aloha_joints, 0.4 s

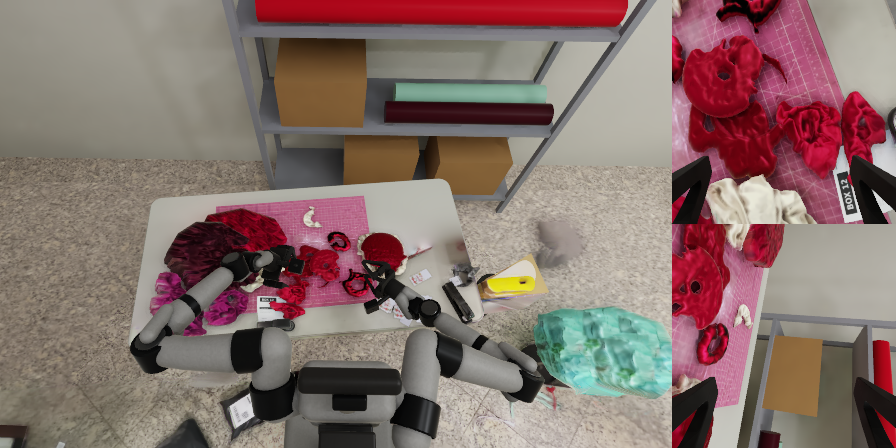R joints 1 76 -34 -138 -51 -3 9, 388 -69 181, 63 75 -19, 12 14 98, 89. L joints -37 80 -48 -124 7 4 -56, 387 178 159, 5 -46 -89, -96 23 -17, 89. Camera -91 24 1344, 49 1 -87, 2 -100 0
[-0.639, 1.388, -0.830, -2.157, 0.114, 0.077, -0.972, 0.99, 0.011, 1.331, -0.593, -2.402, -0.897, -0.056, 0.155, 0.99]

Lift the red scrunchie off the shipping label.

[-0.788, 1.380, -1.092, -2.133, 0.074, 0.195, -0.911, 0.99, 0.011, 1.331, -0.593, -2.402, -0.897, -0.056, 0.155, 0.99]
